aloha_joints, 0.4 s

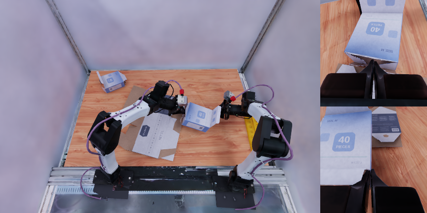R joints -10 102 64 -40 -77 -73, 351 -209 124, 21 95 -22, 97 -24 -8, 2. L joints -34 103 74 -8 49 38, 322 -52 162, 1 -92 -39, -99 5 -13, 0. Camera -146 34 953, 53 5 -85, 6 -100 -2
[-0.600, 1.793, 1.287, -0.145, 0.850, 0.669, 0.00, -0.178, 1.775, 1.123, -0.693, -1.351, -1.271, 0.03]

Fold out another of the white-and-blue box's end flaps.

[-0.551, 1.850, 1.249, -0.136, 0.880, 0.738, 0.00, -0.178, 1.775, 1.123, -0.693, -1.351, -1.271, 0.00]
